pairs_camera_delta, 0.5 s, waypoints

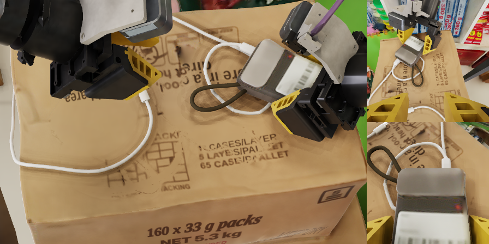R 126 -46 923, -67 -2 74, 46 -80 39, 66. L -33 -62 766, 78 21 60, 7 91 -40, 30. Camera 851, -4 -39 -92

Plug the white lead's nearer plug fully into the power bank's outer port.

R: position x=+4 y=-8 z=+10 rotation rx=+2.2 ry=+1.9 rz=+0.7 grip=-41 | L: position x=+1 y=-1 z=+2 rotation rx=-0.3 ry=+0.4 rz=-0.2 grip=+1
